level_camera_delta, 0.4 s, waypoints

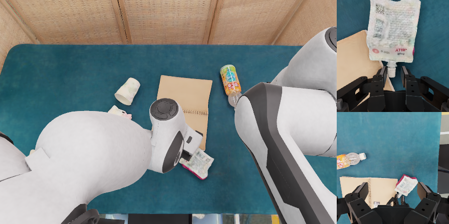R 242 574 192, 0 100 0, -8 0 -100, 85. L 44 838 173, 15 98 -10, -52 -1 -85, 27. Camera 868, 1 93 36, 100 -1 0

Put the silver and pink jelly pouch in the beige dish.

R500500500500500500500 L492503483500483501500
